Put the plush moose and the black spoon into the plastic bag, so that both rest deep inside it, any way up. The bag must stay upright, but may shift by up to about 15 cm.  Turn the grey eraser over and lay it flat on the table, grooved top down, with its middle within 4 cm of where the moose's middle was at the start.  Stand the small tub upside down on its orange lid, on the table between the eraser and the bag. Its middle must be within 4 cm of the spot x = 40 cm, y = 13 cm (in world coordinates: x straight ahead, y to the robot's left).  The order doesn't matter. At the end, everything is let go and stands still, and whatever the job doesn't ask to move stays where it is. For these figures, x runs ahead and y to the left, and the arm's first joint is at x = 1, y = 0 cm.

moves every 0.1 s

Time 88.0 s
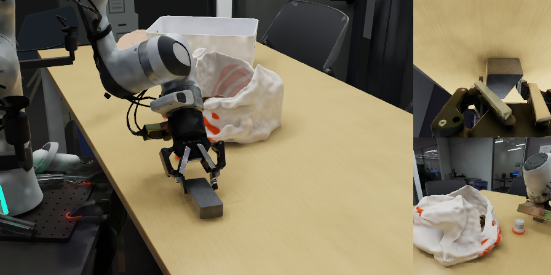C524 R499642501519577439595500531067e416498525

R499486504500500500509
R497473509
R495458518501498501500
R492447525501496503500
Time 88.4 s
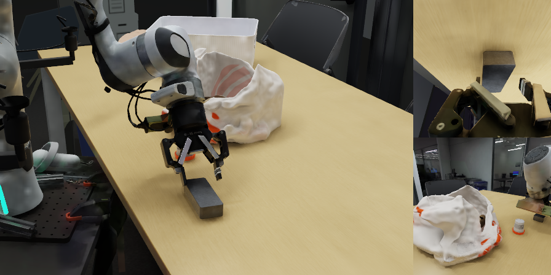C524 R500636503521577440595498531072e411497523

R492448532504492506500
R492454536505488508500
R492461537507485509500
R492466538507484510500
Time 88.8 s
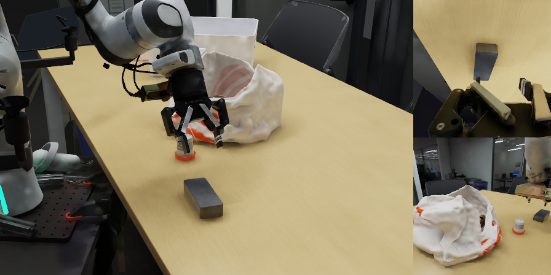C524 R501622513525582448591499542072e397494519

R493468538508483511500
R494469540508483511500
R495469540508483511500
R496469540508483511500
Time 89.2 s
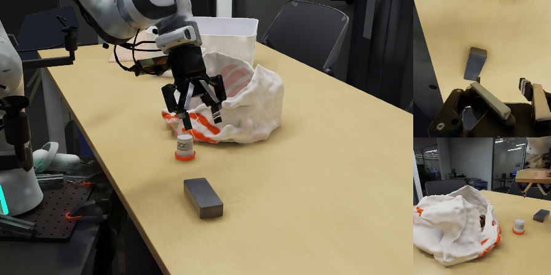C524 R500613524526588460582501557072e388494514

R497468540508483511500
R499468540508482511500
R499469540508482512500
R499470540508482512500
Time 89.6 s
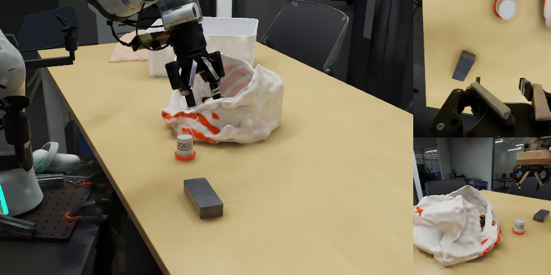C524 R501603535526593472571501570072e383495510

R499470540509482512500
R500470541509482512500
R499473537508484511500
R499477534507486510500
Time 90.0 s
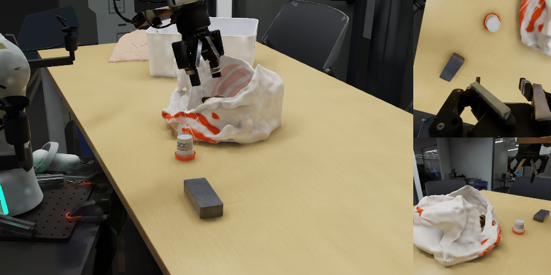C524 R502594545523596485559499580072e383495508

R498486524504490508500
R497493517502493507500
R496498511501496506500
R495501509501497506500
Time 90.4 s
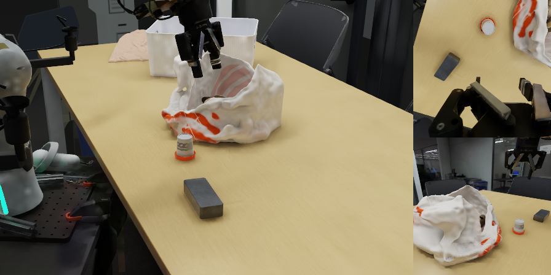C524 R502591548522597488555498583072e383495507

R495501509501497506500
R496501509500498506500
R498500508500498504500
R501500506
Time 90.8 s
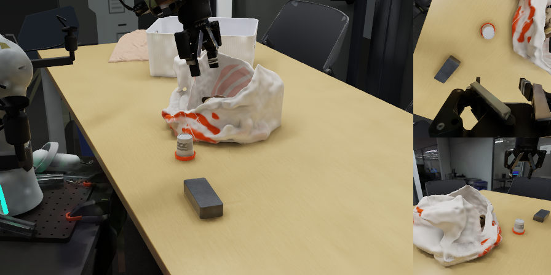C524 R501591550518598489553499585072e384495507

R502502503
R502502500
R501502499
hold
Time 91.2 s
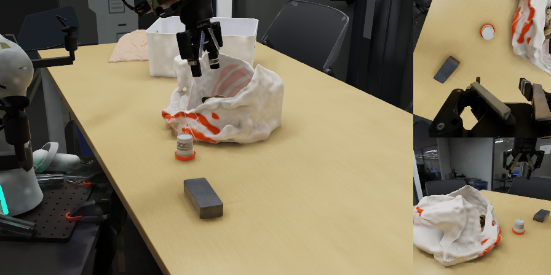C524 R501592550517598488553501585072e385495508

hold
hold
hold
hold
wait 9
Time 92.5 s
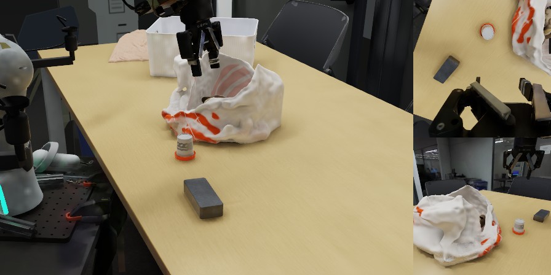C524 R502592550517598489553500585072e385495508

done
